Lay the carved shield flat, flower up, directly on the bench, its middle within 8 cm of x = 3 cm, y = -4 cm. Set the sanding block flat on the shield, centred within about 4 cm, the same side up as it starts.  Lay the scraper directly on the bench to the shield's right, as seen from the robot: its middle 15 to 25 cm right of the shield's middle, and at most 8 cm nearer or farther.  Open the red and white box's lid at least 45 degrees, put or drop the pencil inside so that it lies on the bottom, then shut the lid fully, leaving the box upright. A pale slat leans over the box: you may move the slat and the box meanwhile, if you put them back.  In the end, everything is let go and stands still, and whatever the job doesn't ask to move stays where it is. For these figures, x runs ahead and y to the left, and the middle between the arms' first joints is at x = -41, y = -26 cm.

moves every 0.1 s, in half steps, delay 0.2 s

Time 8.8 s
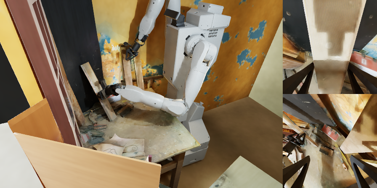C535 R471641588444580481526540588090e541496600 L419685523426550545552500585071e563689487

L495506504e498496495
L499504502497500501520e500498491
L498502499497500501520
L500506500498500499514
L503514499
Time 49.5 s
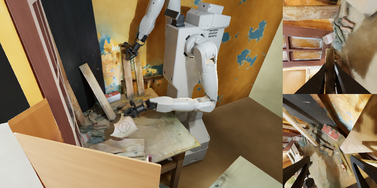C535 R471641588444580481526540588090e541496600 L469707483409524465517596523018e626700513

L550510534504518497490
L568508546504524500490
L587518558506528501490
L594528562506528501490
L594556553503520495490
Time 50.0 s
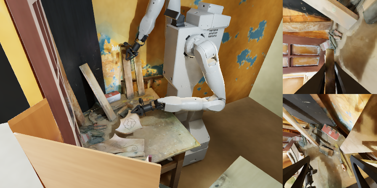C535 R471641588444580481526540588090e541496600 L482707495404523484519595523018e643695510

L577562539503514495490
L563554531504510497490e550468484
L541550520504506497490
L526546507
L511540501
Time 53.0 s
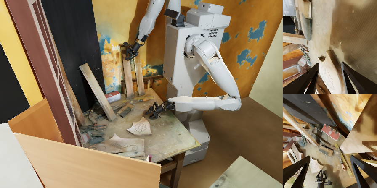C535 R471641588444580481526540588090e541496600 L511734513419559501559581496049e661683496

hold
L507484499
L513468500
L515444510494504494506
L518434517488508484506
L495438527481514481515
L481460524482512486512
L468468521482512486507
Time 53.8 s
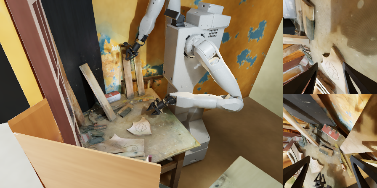C535 R471641588444580481526540588090e541496600 L515724515425566500565575488056e662682492

L476476515483510484500
L472476531484514483513
L471476525483512484513
L463476526482512483507
L467480523483512484500
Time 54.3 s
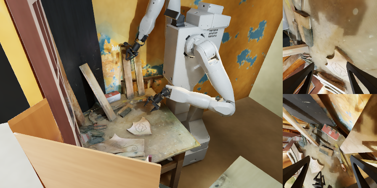C535 R471641588444580481526540588090e541496600 L512719520437578495575559470073e648688488

L448476538481518476511
L433478548477524463511
L399484562487528457509e294548553
L371486576497530451500e265540569
L355496581508530447500e252524574
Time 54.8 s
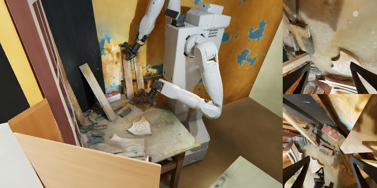C535 R471641588444580481526540588090e541496600 L506716525451587489580539455086e629696491

L338502586516530445500e229498543
L340506587518530449500e232474504
L343510581520528450500e237454482
L368520565515524458500e278450470
L388528549512520465500e317450465
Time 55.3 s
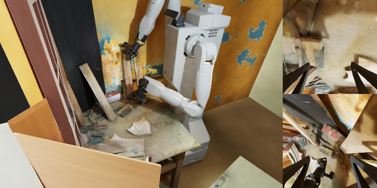C535 R471641588444580481526540588090e541496600 L488719537474597498581521446089e596700497

L413522535508514472500e359458472
L436512522505508482500e398466479
L457502509503504490500e438478489
L479492498
L499496502
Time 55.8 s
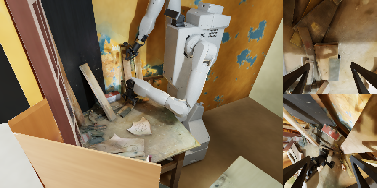C535 R471641588444580481526540588090e541496600 L474724544491599506578511438089e573695493

L507504508
L505504507
L503502504
hold
hold
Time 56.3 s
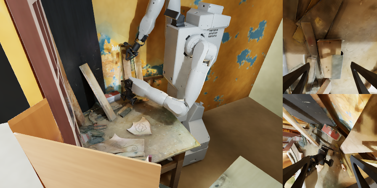C535 R471641588444580481526540588090e541496600 L472723543491599506578511439089e570694492

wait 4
L502518505
L501538512500498500500
L501548514e497494485
L502548510498496499500e493490476
L496534498
L485524481
L490524490
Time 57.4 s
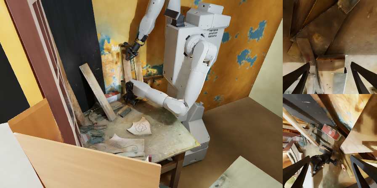C535 R471641588444580481526540588090e541496600 L475732550493599507578510438089e571694492

L496528495e491490479
L497516496500500500460e489490478
L495504488500500500460
L498504487498498499460
L499504493498498499460
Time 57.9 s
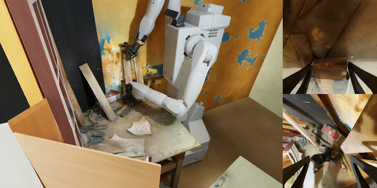C535 R471641588444580481526540588090e541496600 L472736548491599506579511440073e569692489

L499502493500498500460
L499502493500500500460
L500502496
L500502496
L500502496
L500502496
L500502496
hold
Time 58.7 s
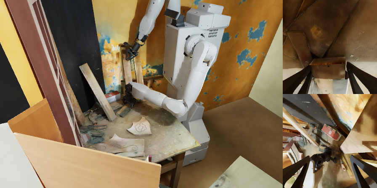C535 R471641588444580481526540588090e541496600 L472737548491599506579511440070e569692489

L503484495
L504464493
L509446487
L512432490501504503490e486476450
L531440464500510500490e499466418
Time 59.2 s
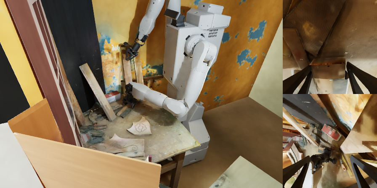C535 R471641588444580481526540588090e541496600 L473736545493600504580508440070e570692488

L542452430497514501490
L556468403496516500490
L574488404495520497490e553450383
L585494409496522495490e555438380
L585488400496524495490e562426376
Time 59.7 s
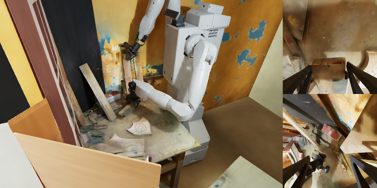C535 R471641588444580481526540588090e541496600 L484724531494600504574507433070e575684468

L581476387495524497490e570418378
L586478378492524498490e578410381
L585490389495522497490e579414395
L582498401497518496490e579418408
L571508413496512498490e571428427
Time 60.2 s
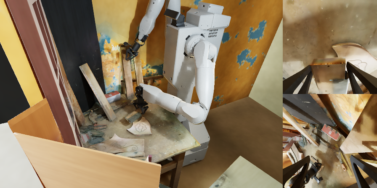C535 R471641588444580481526540588090e541496600 L500723512499600500564501423070e587672447

L558512422498508499490e562438443
L538510446e545458463
L524510472
L506502501
L502498513
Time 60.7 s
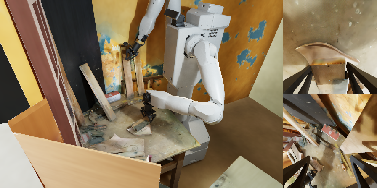C535 R471641588444580481526540588090e541496600 L513726493501600498558497419070e600659433

L498496512
L499496515
L497496514
L498496512
L497496510
L498498508
L500500504
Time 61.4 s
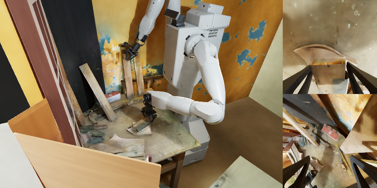C535 R471641588444580481526540588090e541496600 L514727494501600499558498418070e602658433

hold
hold
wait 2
L501514503
L500530504
L498532504
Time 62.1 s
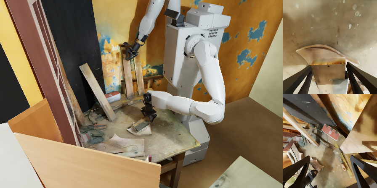C535 R471641588444580481526540588090e541496600 L514727495500600499558499418070e602658433

L503532504
L500526500
L498524499
L499514497500500500517
L499506497500500500517
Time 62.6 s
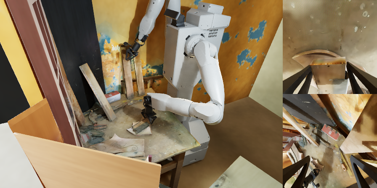C535 R471641588444580481526540588090e541496600 L514733496500600500557500418070e602661435

L499502497498500499515
hold
hold
hold
hold
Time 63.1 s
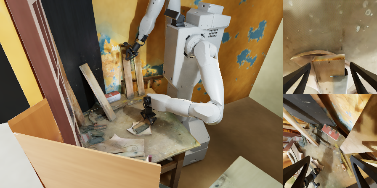C535 R471641588444580481526540588090e541496600 L514735496500600500557500418085e601661435

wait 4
L500482500
L499462502
L499442527
L497430548
L495442586503500504492
L493456619504500502492
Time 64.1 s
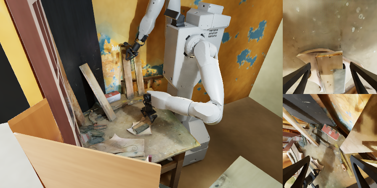C535 R471641588444580481526540588090e541496600 L515728498502600498557497418085e599661436

L495464636504502502489e424540545
L496466639505502503494e414532547
L487460627503506506490
L479460620502508510494
L483476629501524519491e411518552
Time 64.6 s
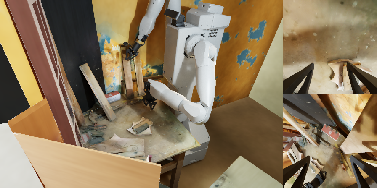C535 R471641588444580481526540588090e541496600 L515719525502600499556498417069e585669444

L489488635502536526494e411506548
L480492621501546532492
L467490607501548537495
L474504591502540530494
L485520574499532522500e456498527
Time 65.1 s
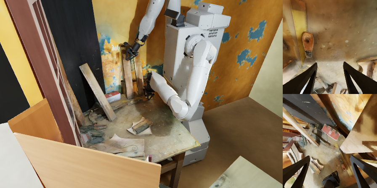C535 R471641588444580481526540588090e541496600 L511716554481598500532506406055e567674456

L485530542501518512500e471496516
L479530514499508506500
L478512499
L496506500
hold
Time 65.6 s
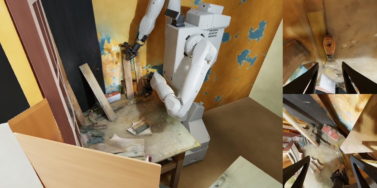C535 R471641588444580481526540588090e541496600 L507721567468595505512510401050e560675462

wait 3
L496516507
L490532510
L488542510500498500493
L487542507498498499493
L494538506e517522518
